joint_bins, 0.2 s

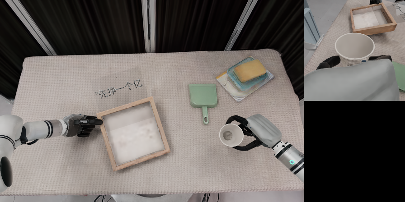R joints 32 -72 -7 -69 -101 66 40, 391 -254 145, -8 79 -61, 96 22 15, 62, tips 7 84 131, 0 137 147, -7 86 89, -22 89 75, -39 89 66. L joints -69 -89 40 -41 115 48 -182, 459 203 74, 4 -100 -9, 29 9 -95, 43, tips -30 91 124, -21 128 146, -5 80 81, 14 85 86, 29 89 67. Camera 212 4 871, 39 1 -92, 0 -100 -1

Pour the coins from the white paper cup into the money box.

164 128 126 138 109 120 131 143 128 128 128 128 128 128 128 128 128 128 128 128 128 128 128 128 128 128 128 128 128 128 0 128 128 128 128 128 128 128 128 128 128 128 128 128 128 128
